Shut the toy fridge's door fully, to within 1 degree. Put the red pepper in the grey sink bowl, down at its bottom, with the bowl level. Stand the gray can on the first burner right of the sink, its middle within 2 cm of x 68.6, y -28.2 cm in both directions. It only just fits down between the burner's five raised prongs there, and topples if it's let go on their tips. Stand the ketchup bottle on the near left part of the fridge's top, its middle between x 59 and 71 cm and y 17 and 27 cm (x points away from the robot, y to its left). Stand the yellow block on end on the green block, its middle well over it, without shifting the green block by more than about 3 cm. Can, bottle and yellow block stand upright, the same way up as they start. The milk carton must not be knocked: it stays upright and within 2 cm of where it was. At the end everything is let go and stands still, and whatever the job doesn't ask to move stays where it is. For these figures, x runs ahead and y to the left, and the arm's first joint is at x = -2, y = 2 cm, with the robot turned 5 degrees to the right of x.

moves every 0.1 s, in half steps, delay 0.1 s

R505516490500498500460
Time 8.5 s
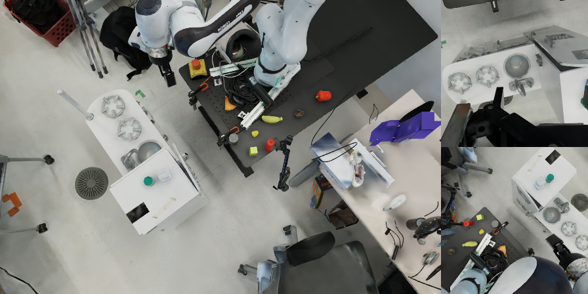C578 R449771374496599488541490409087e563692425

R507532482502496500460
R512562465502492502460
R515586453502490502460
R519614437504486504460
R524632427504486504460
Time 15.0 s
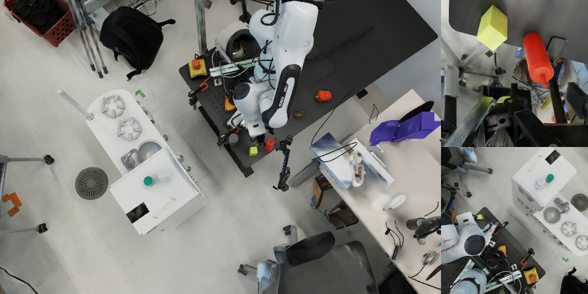C578 R548842332536589472561500579057e558691408

R497504514
R500502508
R500498504
hold
R500496500
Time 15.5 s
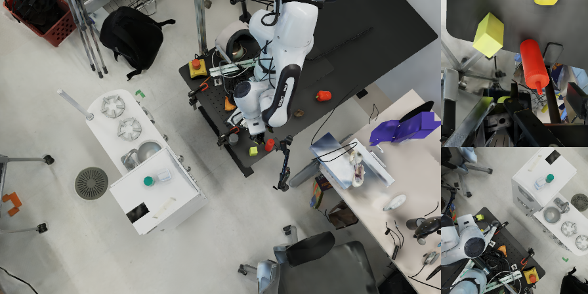C578 R548843334535590473561500579057e558691408

R500496498
R500496498
R500496498
R500496500
hold
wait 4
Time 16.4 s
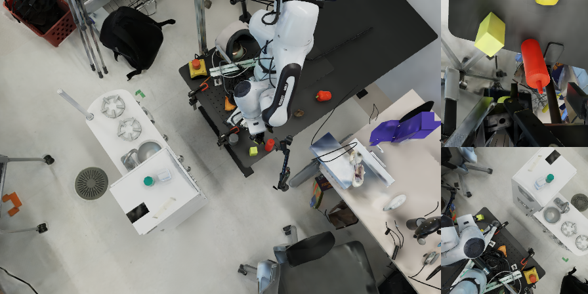C578 R548843334535590473561500579057e558691409

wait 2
R504510496
R508522492
R511532491
R509544490
R507550488
R507554482
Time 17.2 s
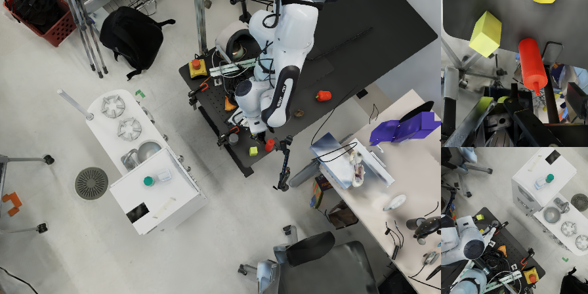C578 R549845334535589471562501578057e557691406

R509554478
R509554476
R511554475
R511554475
R511554477
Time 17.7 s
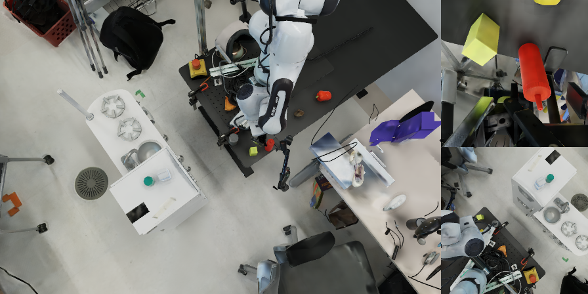C578 R551852333535589471562501579057e552693397

R513552477
R509542480
R505534484
R503524486
R501518488
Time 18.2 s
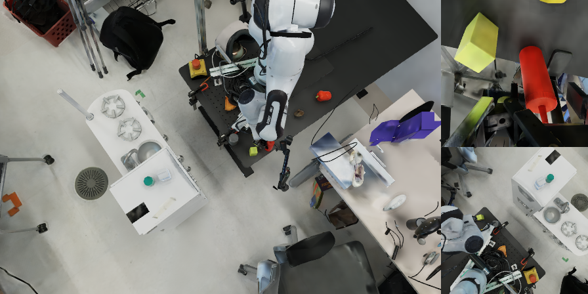C578 R553857331536589472562500579057e548696389

R499516490
R499514490
R500514492
R500512494
R500508498
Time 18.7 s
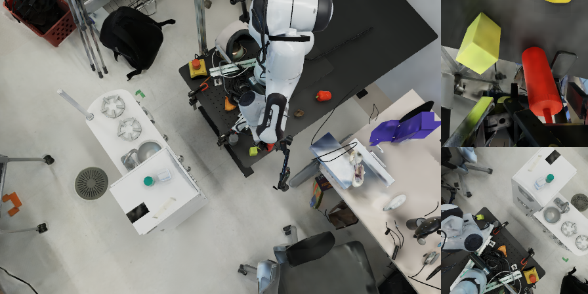C578 R553858330535590472561500579057e547697386

hold
hold
R496496500
R496496500
R496496500
R498496500
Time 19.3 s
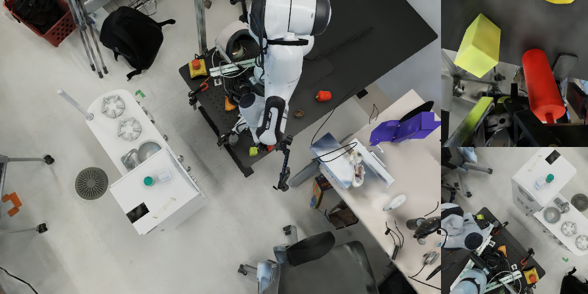C578 R553859330535590473561500579057e546698385

R500496500
R500496500
R502496500
R500496500
R500496500
R500496500
R500496502
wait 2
R502498504
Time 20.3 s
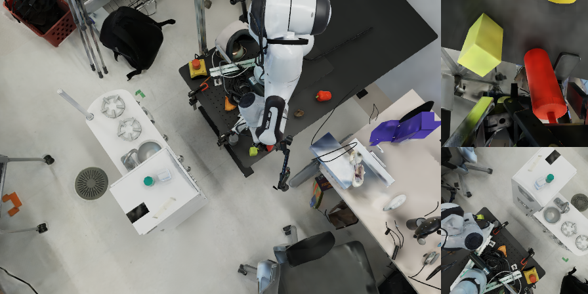C578 R553859329535590472561500579057e546698385

R502500504
R502500504
R502500504502500498460
R502500504502500498460
R502500502500500498460
R502498500500500498460
R502498500500500498464
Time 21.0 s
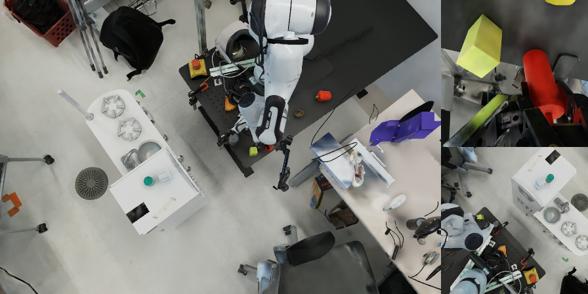C578 R553859330535590473561500579034e546697385

R502498500500500498468
R504500500500500498468
R502500500500500500468
hold
hold
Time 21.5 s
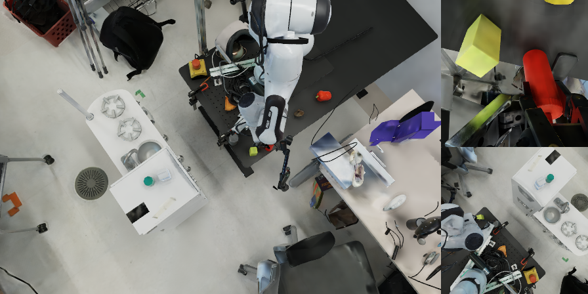C578 R553859330535590473561500579031e546697386

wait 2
R500482500
R498466500
R492434498498500498490
R488406497494500496490
R463380486490504493490
R437364477486508493490
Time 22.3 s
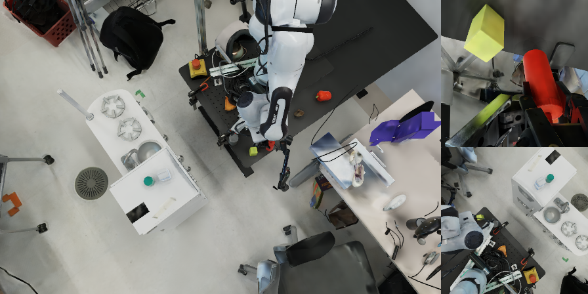C578 R552851329537589473561498580031e550694394

R402366459482512493490
R381376443482514493490
R366398429484514493490
R359416412486514495490
R351432398488510495490
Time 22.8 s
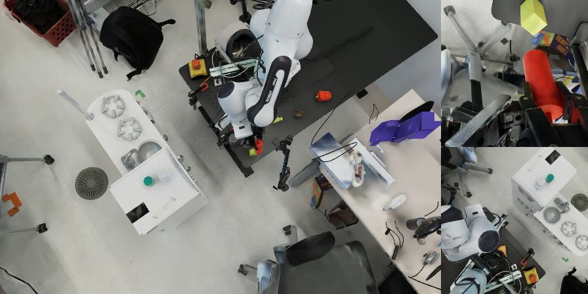C578 R534829321538585463566503575031e557691412

R346446390490508497490
R340460385494504498490
R336472383
R332484381502500498490
R328490379504498500490
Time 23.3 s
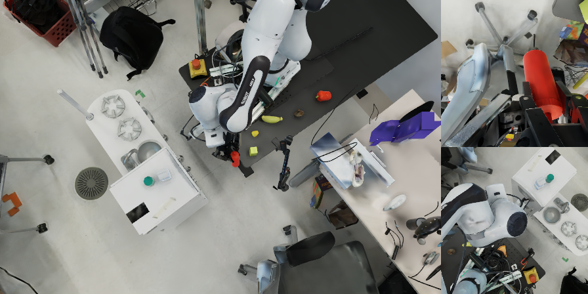C578 R508815306535583457569508572031e549692406

R324500378508496500490
R322506378510494501490
R322520380512494501490
R322534382514494501490
R338562393516494501490
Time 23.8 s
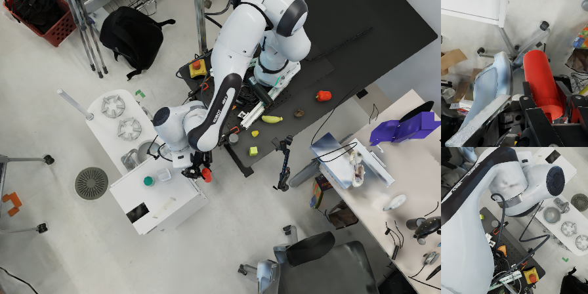C578 R480809289534586462567506574031e531699392

R355586404514492501490
R392606426512492499490
R423614444510492499490
R452606459508494498490
R470592468504496500490
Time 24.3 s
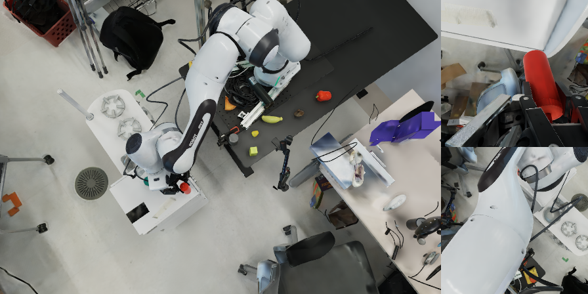C578 R461819279534589471564501577031e515712378

R479574475
R485562479
R485554479
R485550479
R485546479
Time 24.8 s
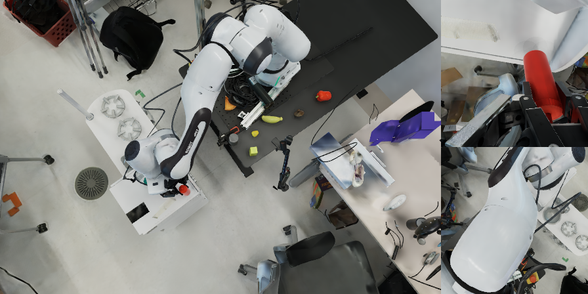C578 R459826278536589473564498577031e512717375

R485544479
R485542479
R485540479
R485540479
R487538481
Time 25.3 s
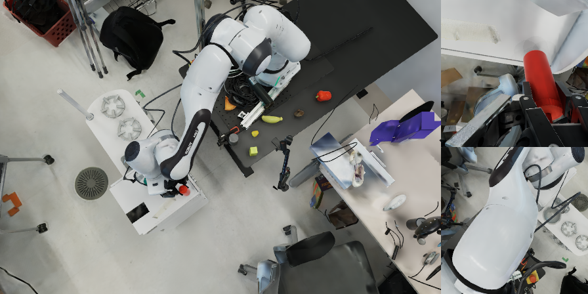C578 R459827277535589473564498577031e511718374

R491530485
R492518492
R496504498
hold
R500500506
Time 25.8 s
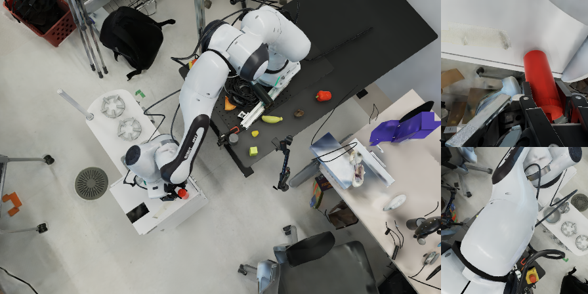C578 R457832274534590472563500578031e510721372

R500500506
R502500506
R502500506
R502500504
R502500504
R502500504
R502498504
R502498504
R502498504500500498524
R504500504500500498524
R504498504500500498524
R506498500500500498517
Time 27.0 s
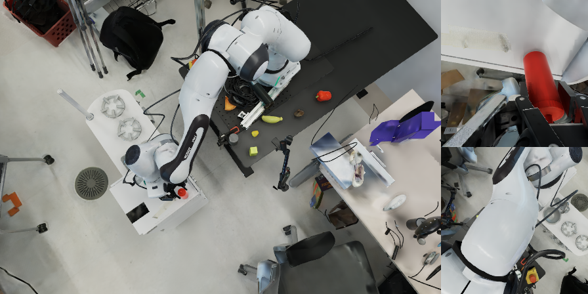C578 R457832275534590472563500578042e509721372

R506496498500500498509
R506494496
R506494496
R504494498
R504494498
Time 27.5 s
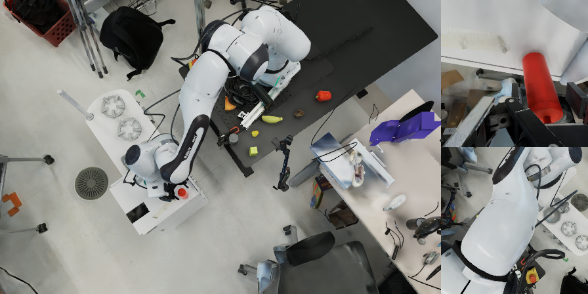C578 R457832275534590473563500578055e510721372

R502494498
R502494498
R502494500
R494476504
R487460509500504500500
R475432523502512500500
R466410534506518502500
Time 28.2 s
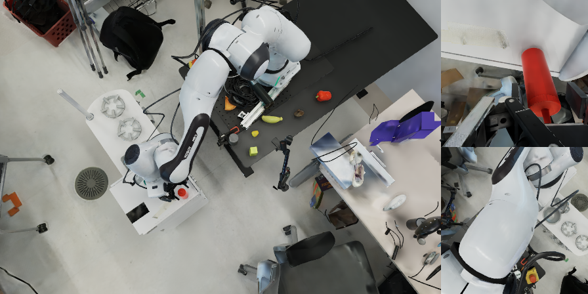C578 R457829275534590472563500577055e510719373

R481408555512526503500
R500416570516530505500
R549452595522534507500
R592482613528538509500
R628516619531542514500
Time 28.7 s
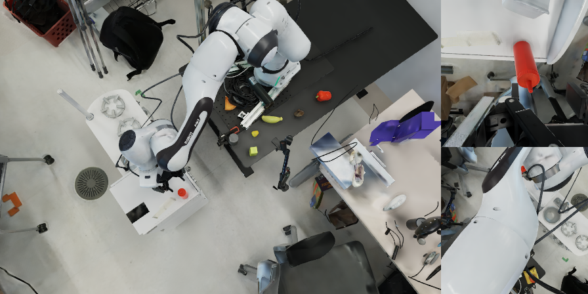C578 R456814283530591472575495566055e517710380

R648534618531546518500
R658548615529546520500
R658552611527546521500
R652554606525544521500
R651552598521542523500
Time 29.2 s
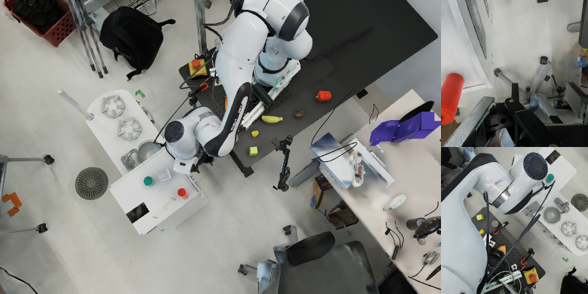C578 R484821301520597485590488541055e535698391

R647552588517538523500
R648552578515534523500
R646554570513528521500
R645556562509522521500
R631560551507516518500
